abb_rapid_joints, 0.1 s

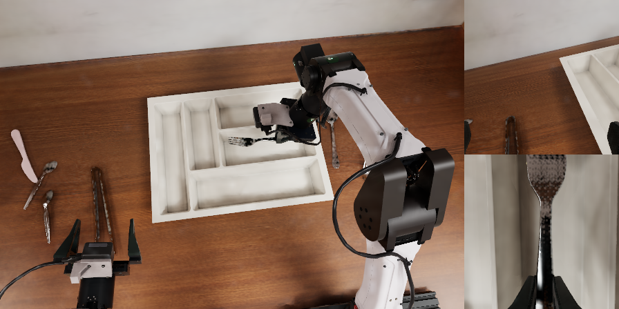R joints 6 130 111 -75 -20 -84, 421 -145 83, -10 34 -93, 99 0 -11, 13. L joints 0 1 0 -6 3 13, 244 240 167, 99 -5 -14, -8 -98 -21, 94. Camera 162 9 756, 32 -5 -95, -11 -99 1
T_ROB_R: MoveAbsJ [6.1,130.4,111.3,-74.5,-20.3,-84.2], vmax, fine, tool0;
T_ROB_R: g_MoveTo 12.6;
T_ROB_L: MoveAbsJ [-0.1,0.7,0.1,-6.3,3.2,12.6], vmax, fine, tool0;
T_ROB_L: g_MoveTo 94.0;

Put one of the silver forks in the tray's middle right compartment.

T_ROB_R: MoveAbsJ [6.3,130.4,108.4,-72.0,-19.7,-85.3], vmax, fine, tool0;
T_ROB_R: g_MoveTo 0.0;
